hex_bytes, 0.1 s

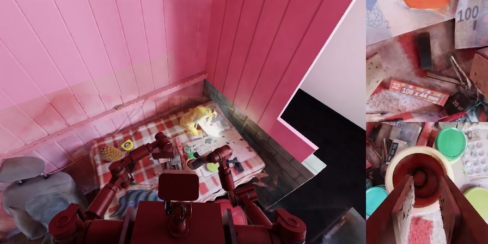R 83 1044 520, -24 89 38, 84 0 55, 19. L -123 1155 580, 4 100 -5, 100 -4 5, 73. Camera 1224, 0 78 63, 100 0 0

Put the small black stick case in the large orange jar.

800800800800800800C197F67FC80B8077F67EB000
